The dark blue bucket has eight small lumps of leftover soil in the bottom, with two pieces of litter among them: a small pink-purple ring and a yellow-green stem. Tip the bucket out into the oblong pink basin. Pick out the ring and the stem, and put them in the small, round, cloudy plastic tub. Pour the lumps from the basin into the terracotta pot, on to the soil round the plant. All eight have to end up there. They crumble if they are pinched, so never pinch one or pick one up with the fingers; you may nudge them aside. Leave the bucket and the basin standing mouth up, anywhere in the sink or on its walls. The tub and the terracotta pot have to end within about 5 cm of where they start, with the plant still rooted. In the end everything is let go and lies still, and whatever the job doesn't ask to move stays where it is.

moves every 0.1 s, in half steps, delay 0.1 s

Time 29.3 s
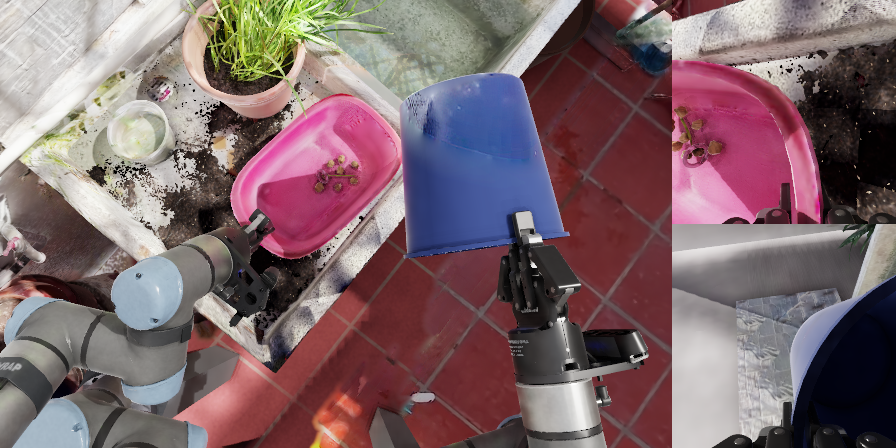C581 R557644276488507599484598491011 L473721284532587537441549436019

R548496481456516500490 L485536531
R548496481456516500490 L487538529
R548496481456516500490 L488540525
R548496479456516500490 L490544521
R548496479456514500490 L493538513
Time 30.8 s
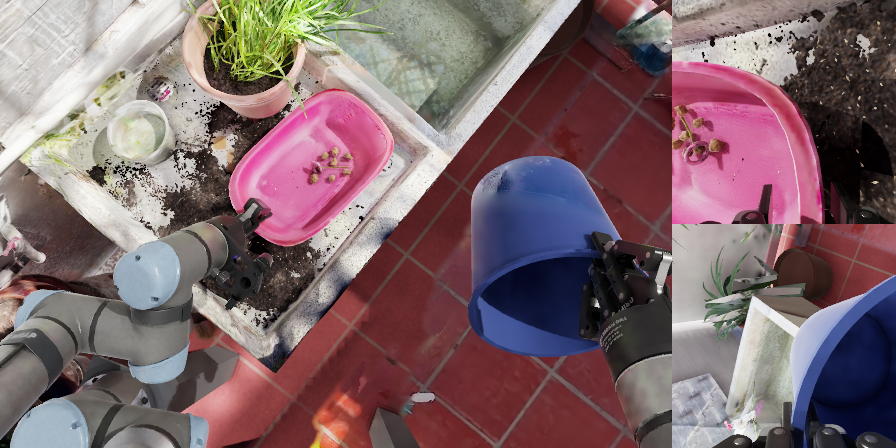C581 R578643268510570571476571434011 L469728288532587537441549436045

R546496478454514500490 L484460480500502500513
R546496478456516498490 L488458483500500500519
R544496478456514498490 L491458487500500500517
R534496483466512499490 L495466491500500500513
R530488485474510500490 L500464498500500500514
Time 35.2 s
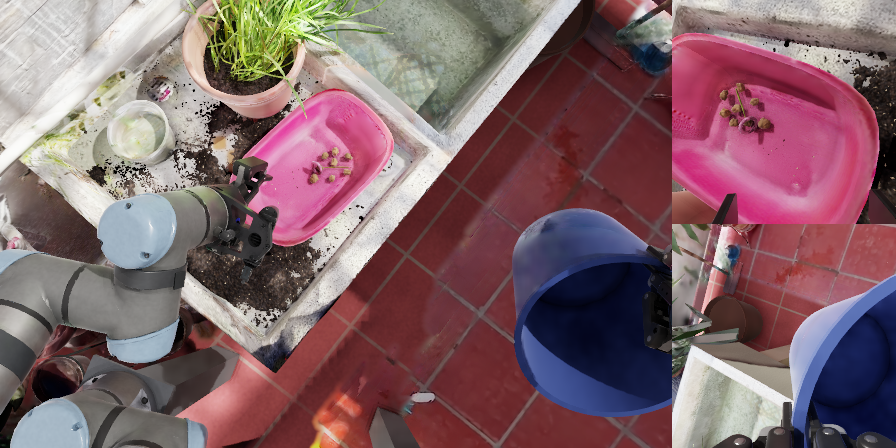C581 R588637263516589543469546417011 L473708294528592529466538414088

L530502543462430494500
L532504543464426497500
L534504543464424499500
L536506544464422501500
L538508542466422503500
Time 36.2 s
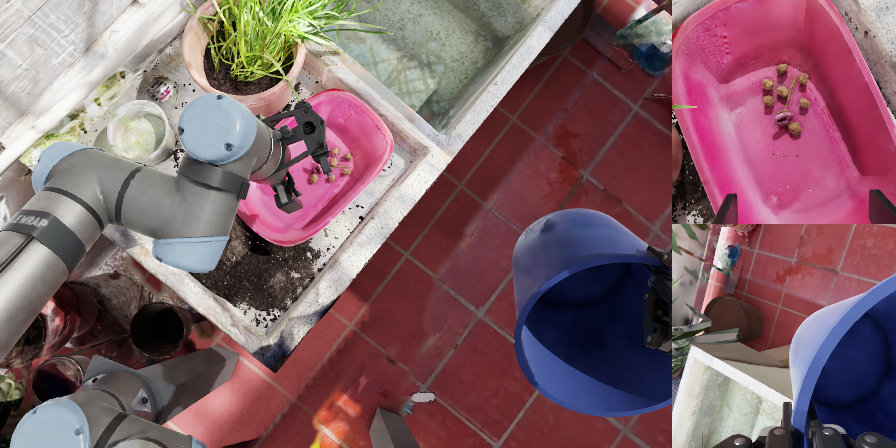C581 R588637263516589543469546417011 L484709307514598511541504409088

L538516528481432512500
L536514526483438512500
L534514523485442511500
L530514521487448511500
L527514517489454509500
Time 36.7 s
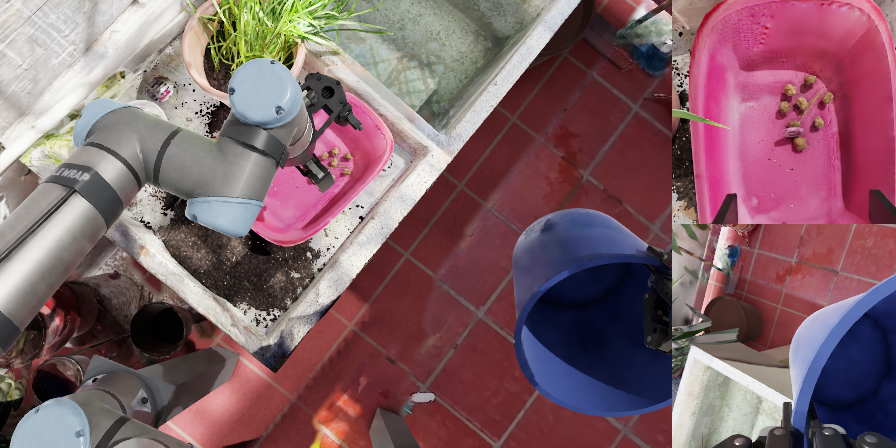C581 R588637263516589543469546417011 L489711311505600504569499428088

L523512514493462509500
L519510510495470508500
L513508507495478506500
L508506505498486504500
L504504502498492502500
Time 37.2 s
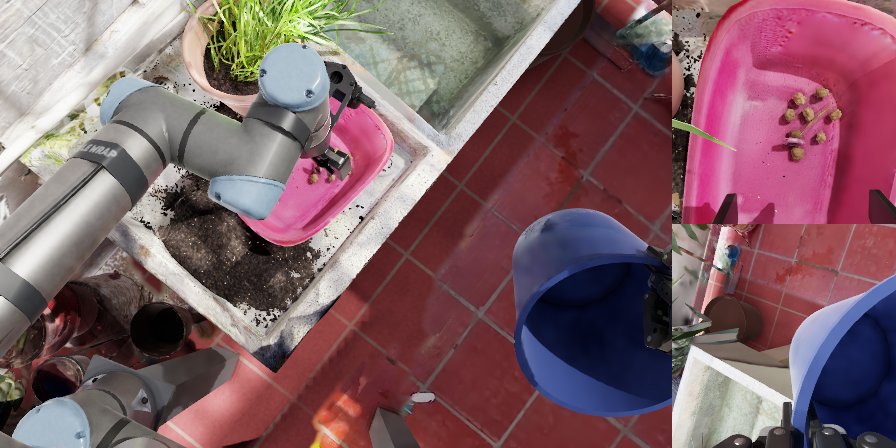C581 R588637263516589543469546417011 L493712313500600500582500443088

L502504502
hold
hold
hold
hold
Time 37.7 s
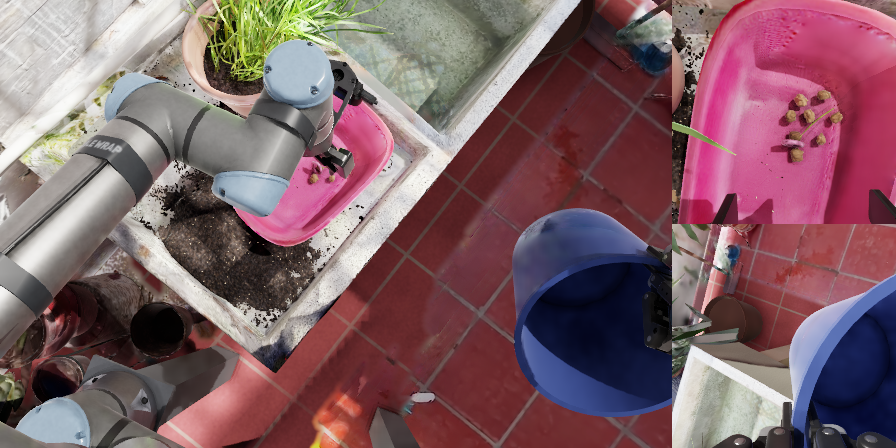C581 R588637263516589543469546417011 L493713313500600500583500445088

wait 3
L500510502500502500460
L502520502500502500460
L502532504500504500460
L502538504
L504542504500504500460
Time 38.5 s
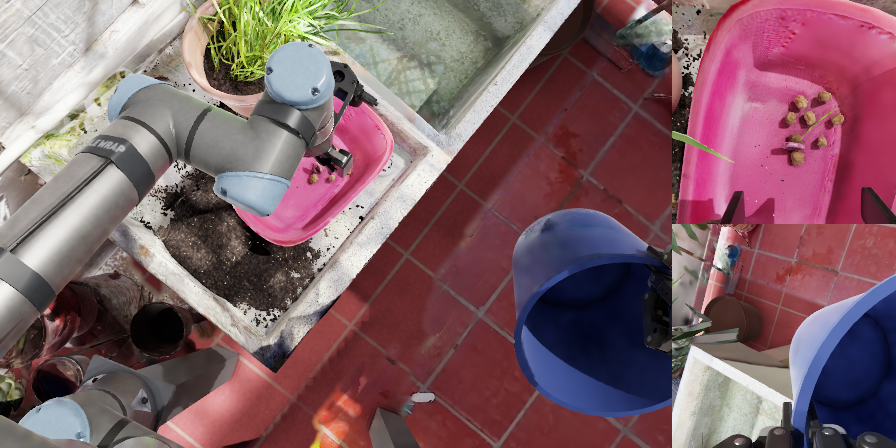C581 R588637263516589543469546417011 L493715314500600500583500444064

L504544504500504500475
L504544504500504500490
L504544504500504500492
L504544504500504500495
L504544504
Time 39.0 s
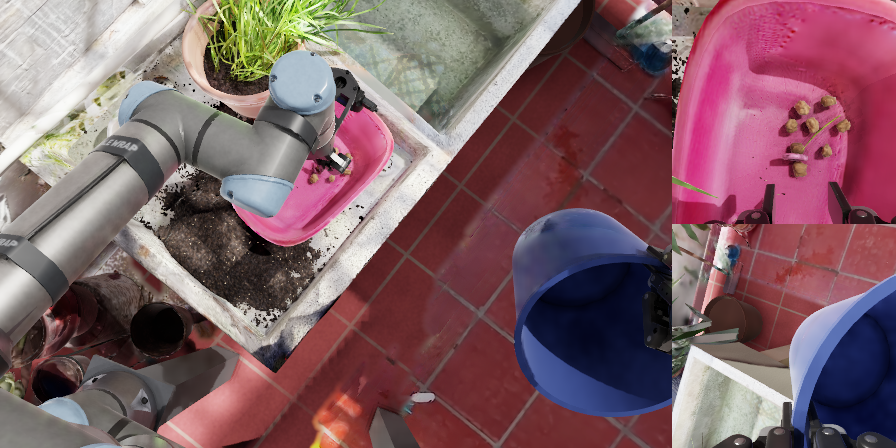C581 R588637263516589543469546417011 L494721315500600500582500442040

L504546504
L504546504500504500500
L504546504
L502546502
L502544500
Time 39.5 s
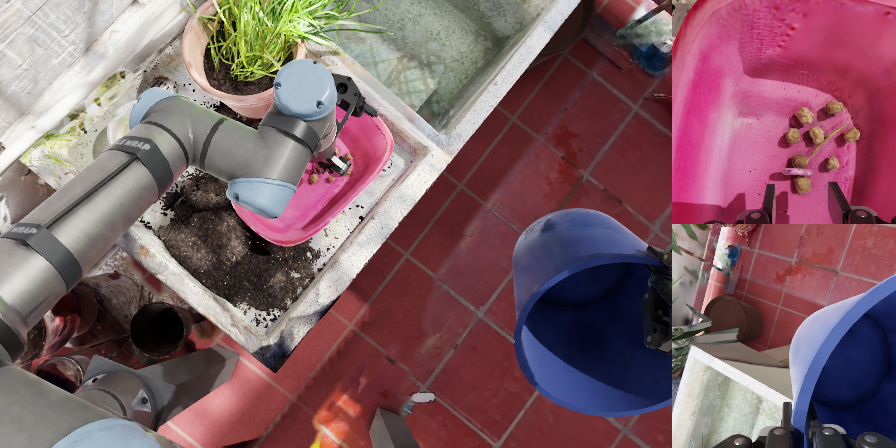C581 R588637263516589543469546417011 L494728316500600500580500441040

L502544500
L500544498
L500546498
L500540498
L500532498
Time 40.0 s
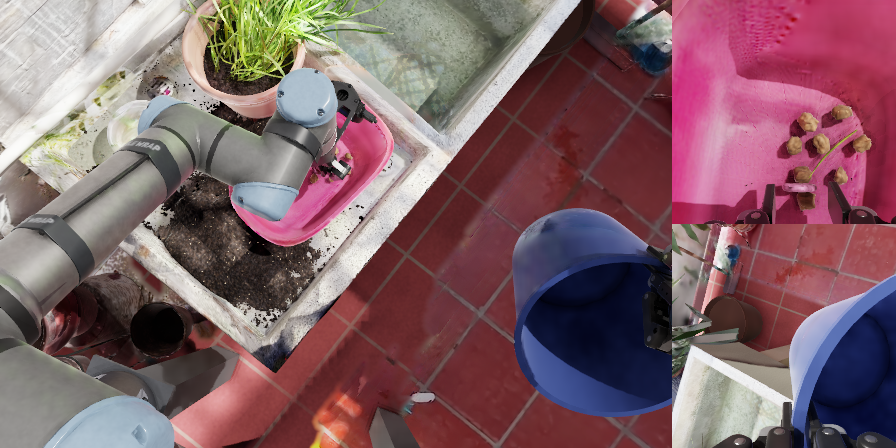C581 R588637263516589543469546417011 L494734316500600500580500440040

L500522500
L502514500
L502508500500500500493
L500504498500500500493
L500502498500500500477
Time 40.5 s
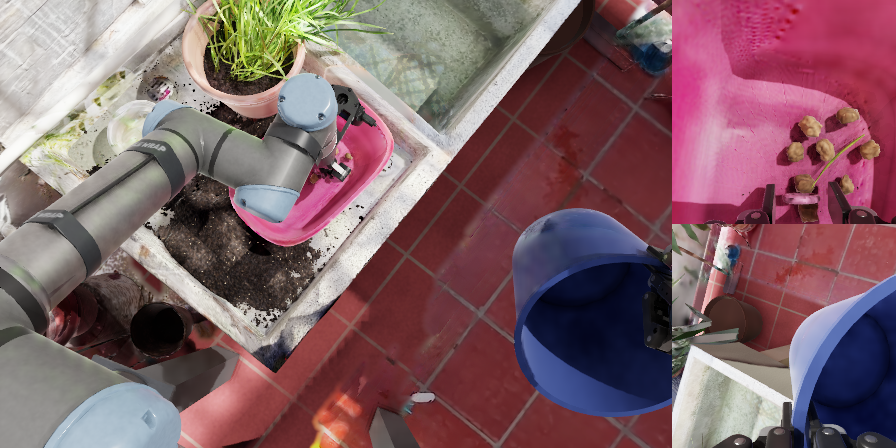C581 R588637263516589543469546417011 L494737316500600500580500440040

L500502498500500500477
L500502498500500500480
L500500498500500500484
L500490498500500500491
L500478500500500500492
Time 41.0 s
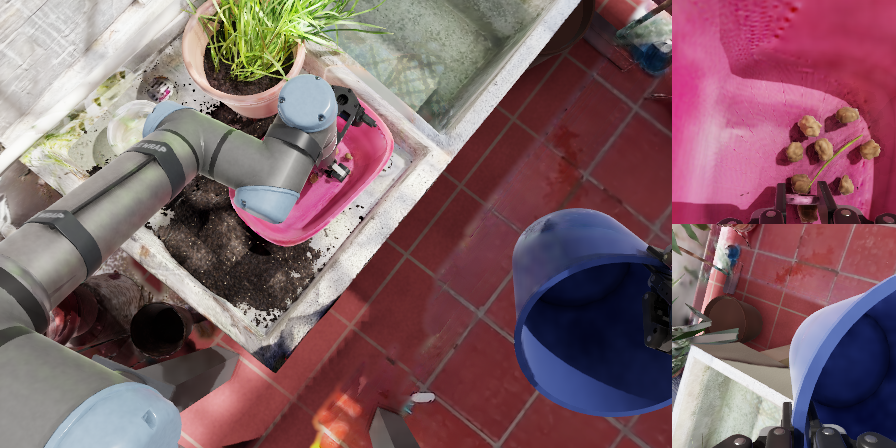C581 R588637263516589543469546417011 L494738316500600500580500440025

L500468500500500500492
L500460500
L500456500
L498454498504500502490
L497454494506500503490
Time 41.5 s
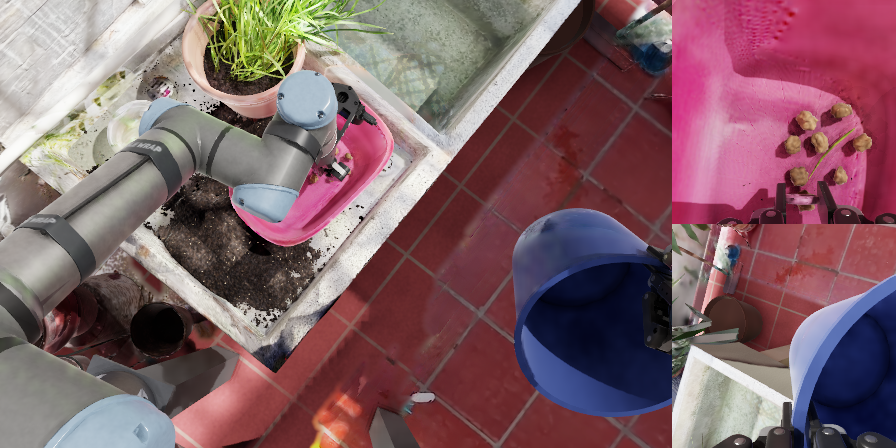C581 R588637263516589543469546417011 L494733315500600500580500440025

L493456489508500503490
L491456485510500503490
L490460481510500503490
L490460479512500505490
L490460481512500505490
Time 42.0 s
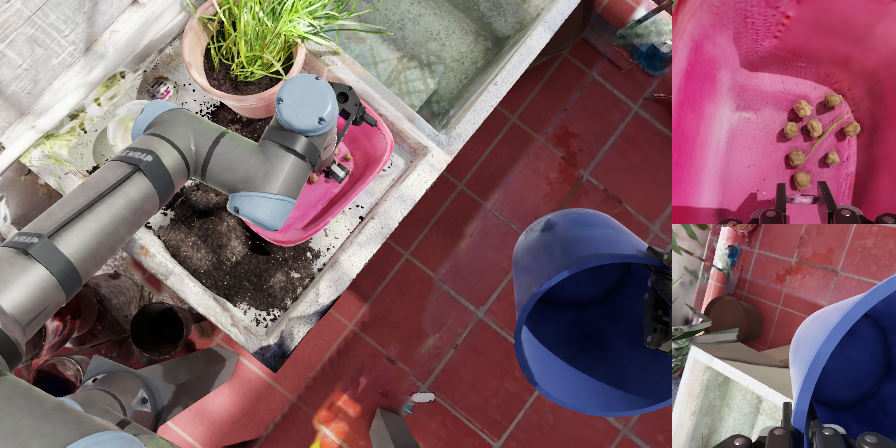C581 R588637263516589543469546417011 L493727313498600504580504440025

L490460481514500505490
L490460481514500503490
L490460479514500503490
L490462479514500503490
L493470485510500503490
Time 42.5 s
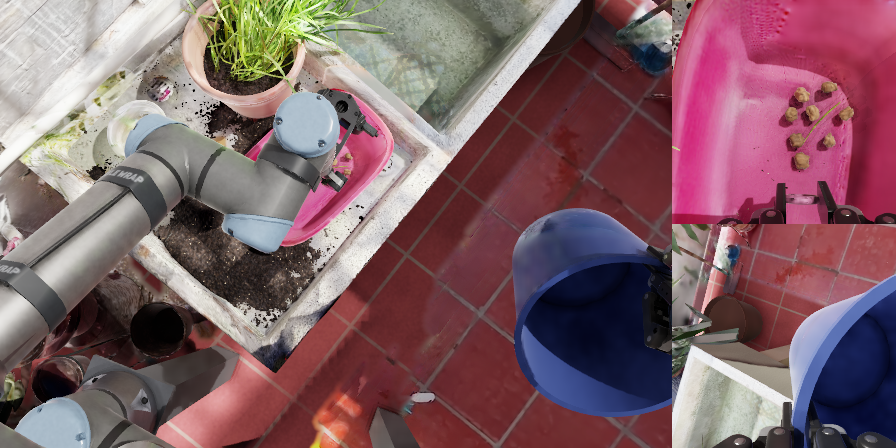C581 R588637263516589543469546417011 L492722310496599511580510440025

L495478489506500503490
L496486496
L498492498
L498496498
hold
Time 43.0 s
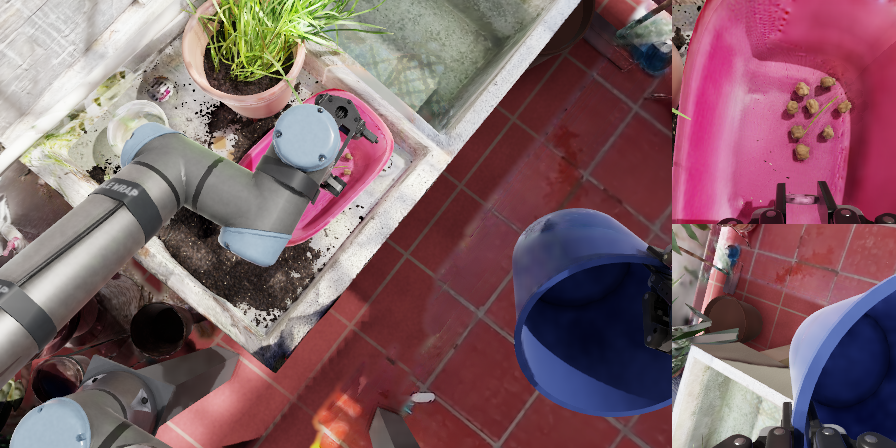C581 R588637263516589543469546417011 L491719309495599513580512441025

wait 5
L483498510
L436494534502500498490
L365488563504500498490
L287480588506500499490
L312484574506500499490
L262480576508500499490
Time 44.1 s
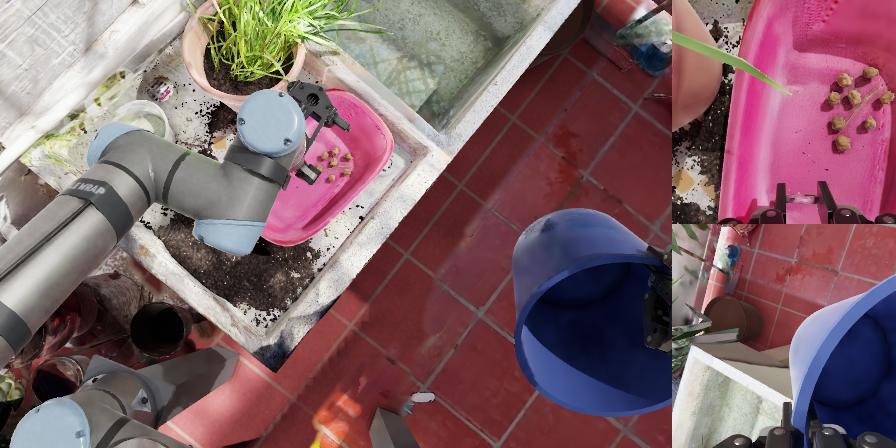C581 R588637263516589543469546417011 L478718315495599515580512441025

L225480562510500501490
L273484546508500501490
L248484530510500503490
L248486512510500505490
L257488499509500507490
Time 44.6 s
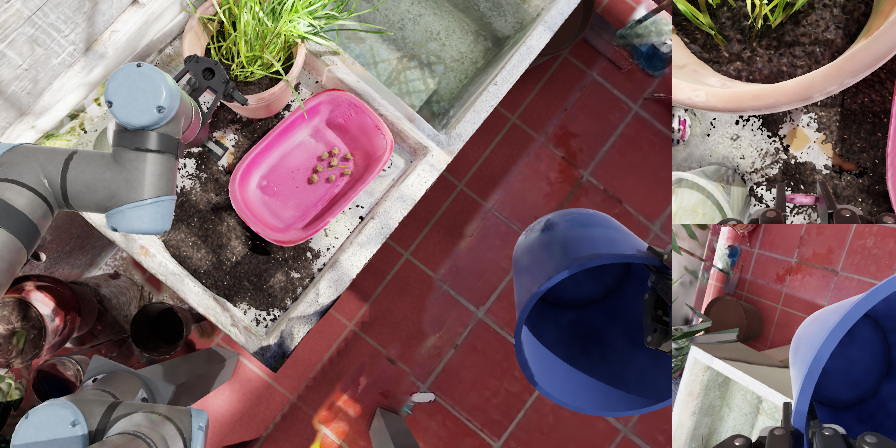C581 R588637263516589543469546417011 L441715324495598519580515441025

L298490493509500507490
L362494491506500505490
L418496492
L456498496
L480498498
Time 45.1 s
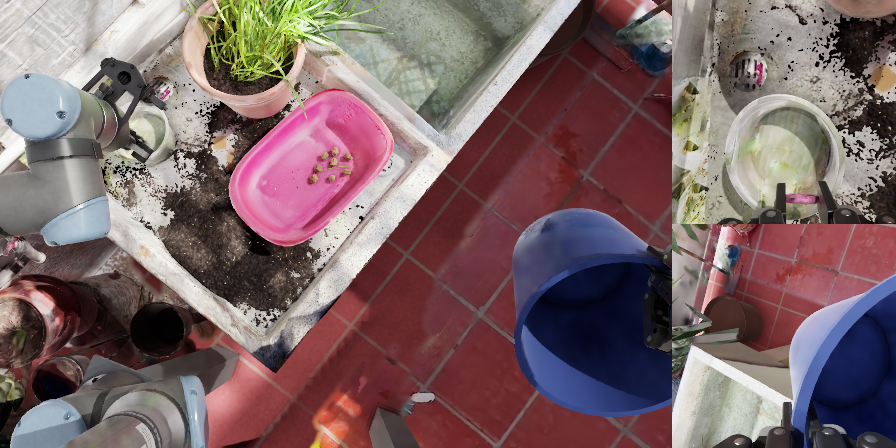C581 R588637263516589543469546417011 L414714323492597522579519442025

L490498501
L496500502
hold
hold
hold
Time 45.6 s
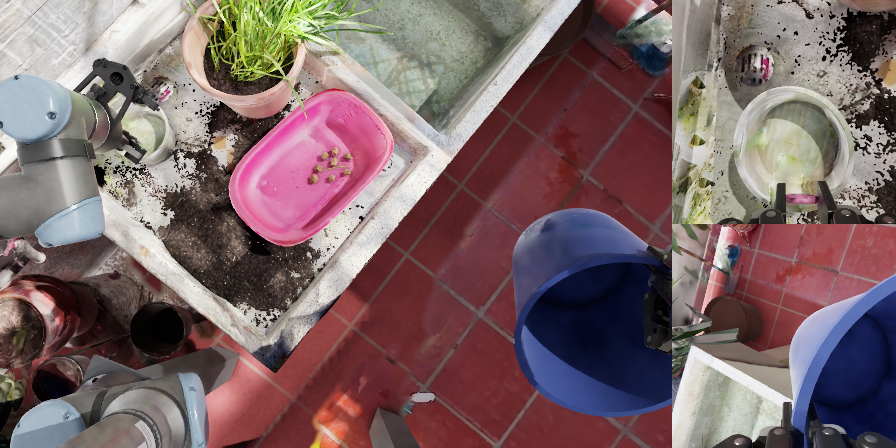C581 R588637263516589543469546417011 L412713323492597523579520442025

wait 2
L504510504
L505520511
L506530517
L508536521
L508538523
L508540523
L508542523
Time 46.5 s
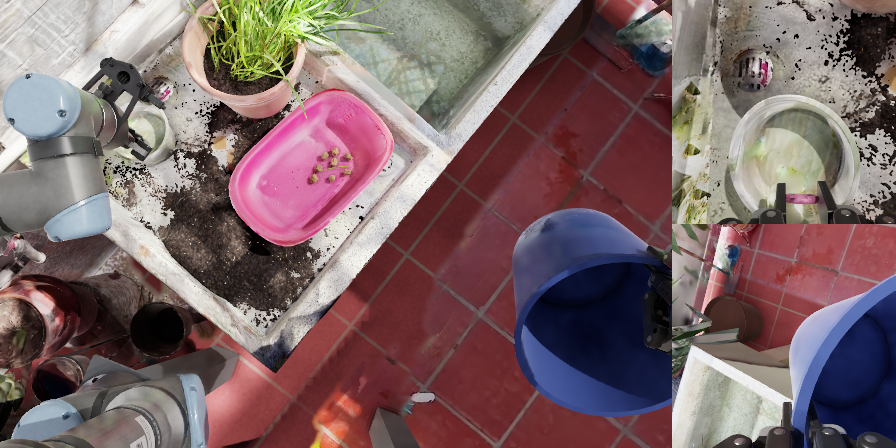C581 R588637263516589543469546417011 L413718325493597522579519442025

L506542523
L504542522
L502542520
L502544518
L500544518
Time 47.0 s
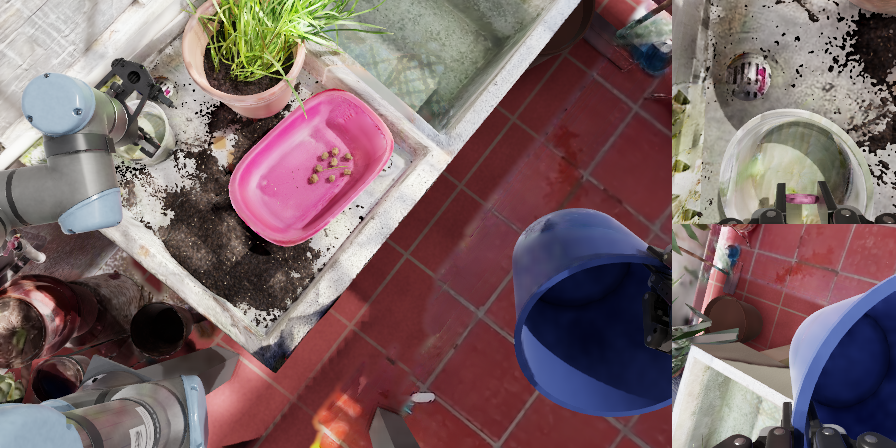C581 R588637263516589543469546417011 L414725329493597522579519442025

L501534512500500502514
L501524508500500502513
L502514504500500500513
L500506502500500500513
L500492498500500500512
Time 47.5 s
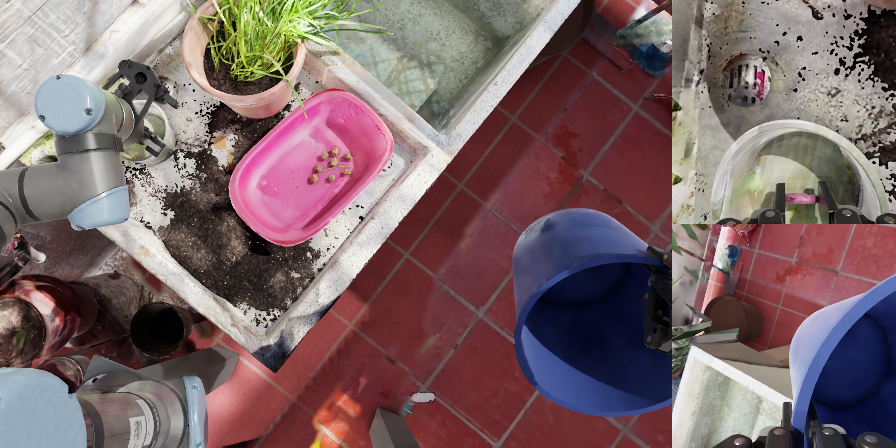C581 R588637263516589543469546417011 L414729330492597523579520442038

L503478494
L503468490
L503460488
L501454488
L499454488
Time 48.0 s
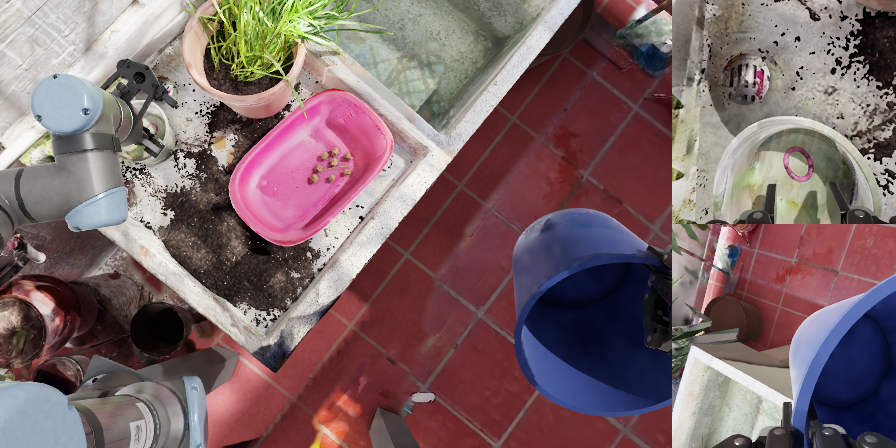C581 R588637263516589543469546417011 L415726329492597522579520442038

L497454486502500500515
L496454483502500500515
L494456483500500500515
L494456481500500500515
L494458479500500500508
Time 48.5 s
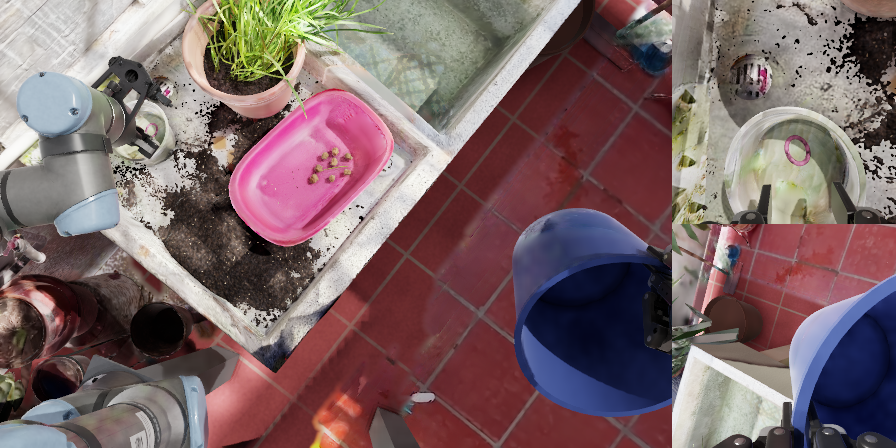C581 R588637263516589543469546417011 L414719327492597523579520442053

L492456479
L493466485
L495476489
L497486494
L498490498
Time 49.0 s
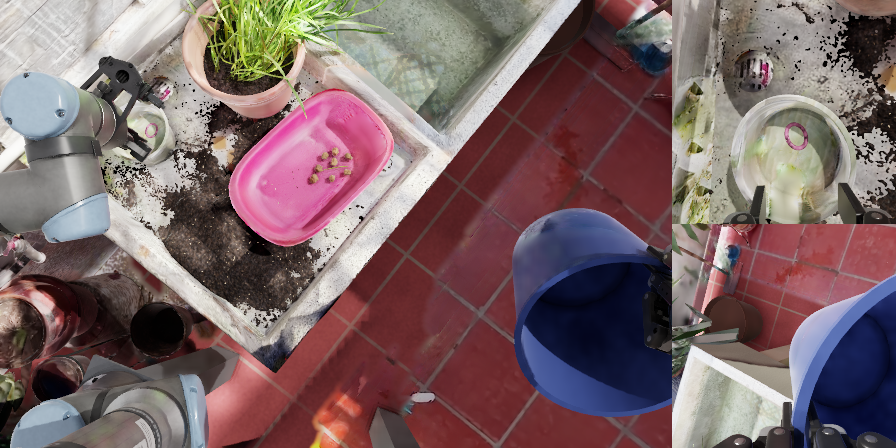C581 R588637263516589543469546417011 L414715324492597523579520442053

L498494498
L500496500
hold
hold
hold
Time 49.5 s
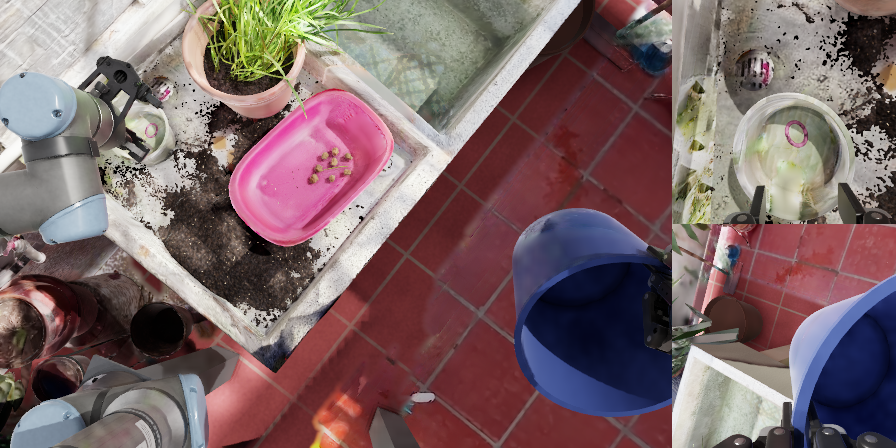C581 R588637263516589543469546417011 L413714324492597523579520442053

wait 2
L518502500498504500500
L566506498494516499500
L637512493488532497500
L715518476480550496500
L782524453474566496500
L737520454478556498500
L762522425476564500500
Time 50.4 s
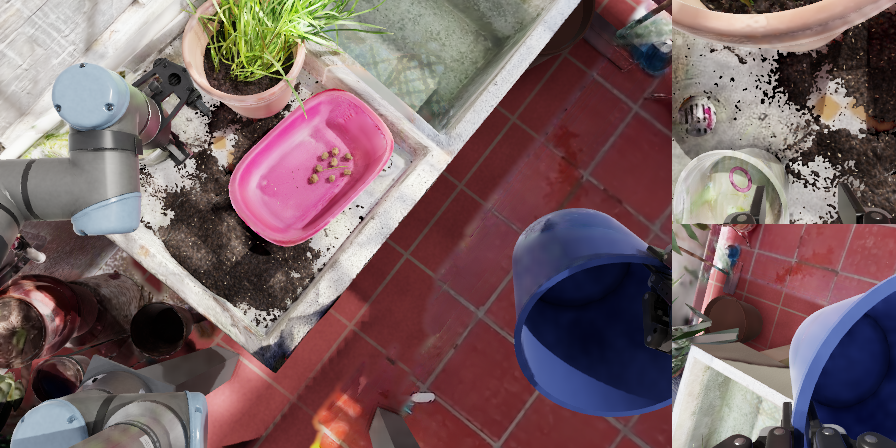C581 R588637263516589543469546417011 L436716323497598517567514427053

L691516438482546500500
L716518410480554502500
L722520389480558502500
L678516405484546502500
L669516398484544502500
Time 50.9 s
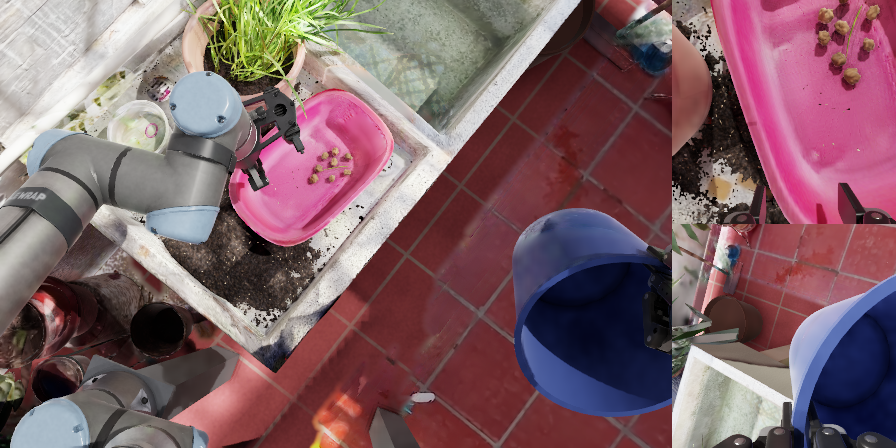C581 R588637263516589543469546417011 L470718311501600507544506410053

L629512414488534503500
L589508436490524503500
L554506459494516501500
L528504477496508502500
L513502489
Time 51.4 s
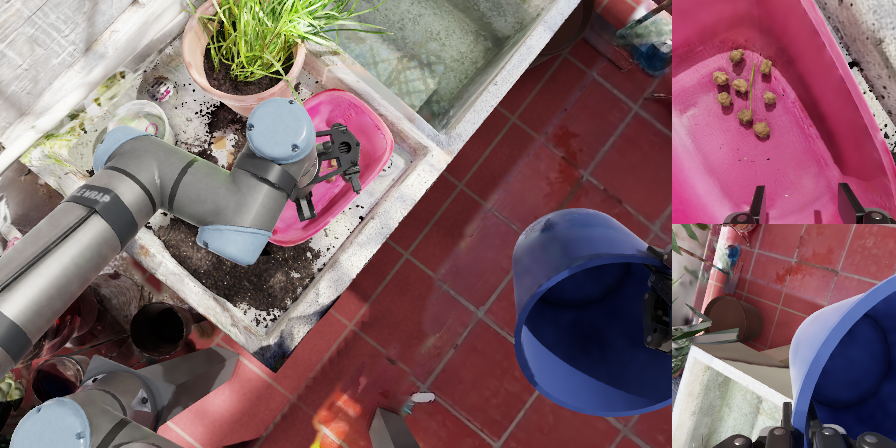C581 R588637263516589543469546417011 L488720300500600500528500404053

L507502495
L504502496
hold
hold
hold
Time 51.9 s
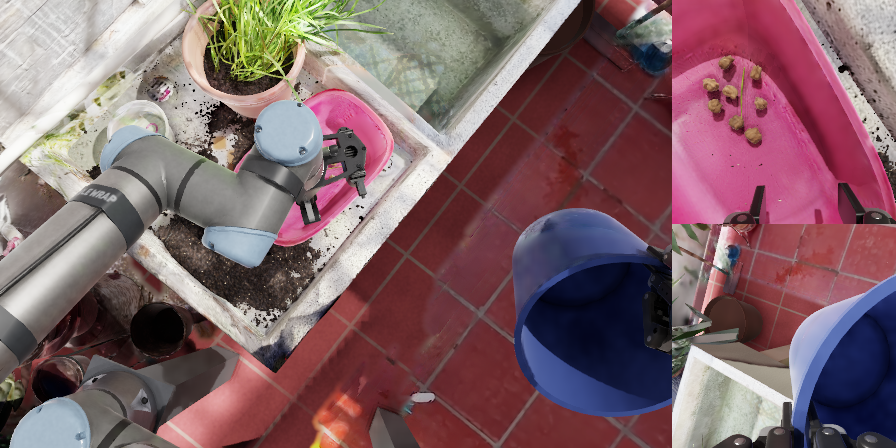C581 R588637263516589543469546417011 L490720299500600500527500404053

hold
hold
L501510506500500500460
L507518511500500500460
L510528517500500500460
L514532519
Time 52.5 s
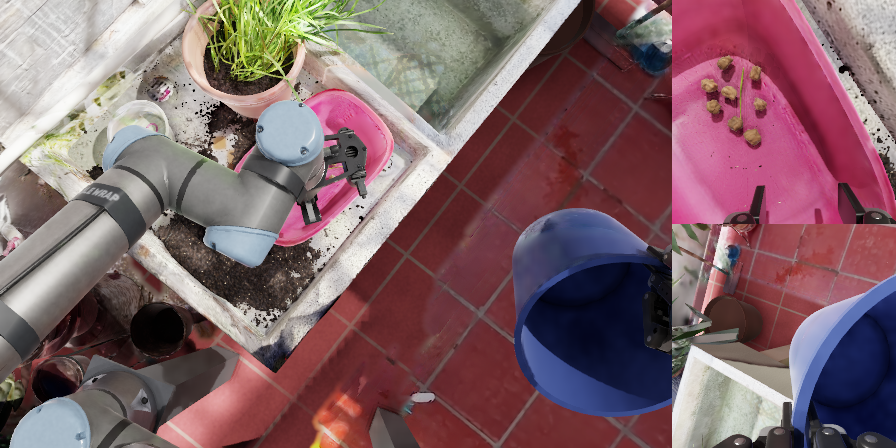C581 R588637263516589543469546417011 L490721299500600499527500404049

L516536522502500500462
L518538522502500500477
L518538522502500500492
L518540522500500500494
L518540520
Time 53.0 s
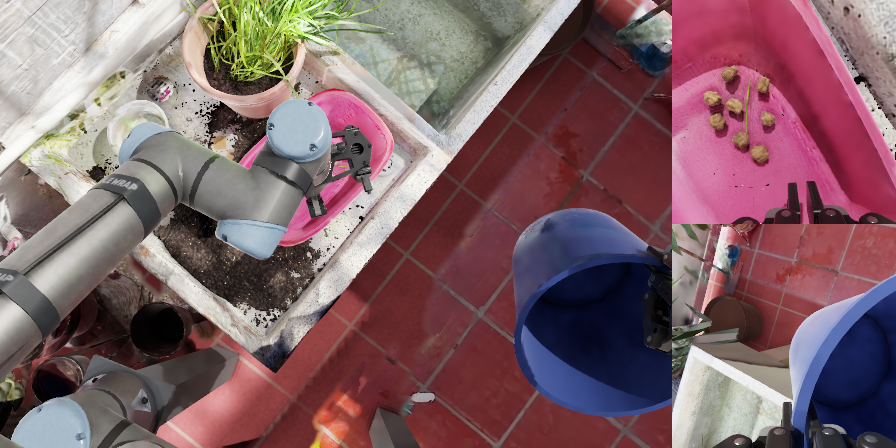C581 R588637263516589543469546417011 L492727302499600500527500404008

L516542520
L515542515
L511544511
L507546509
L506546505
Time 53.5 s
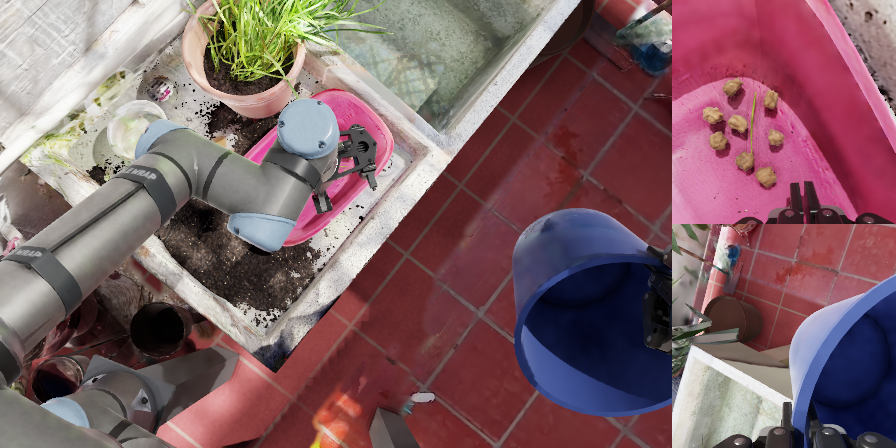C581 R588637263516589543469546417011 L494733305499600499527500404006

L502540502
L500534500
L497522508
L496514516
L494508522500500498510
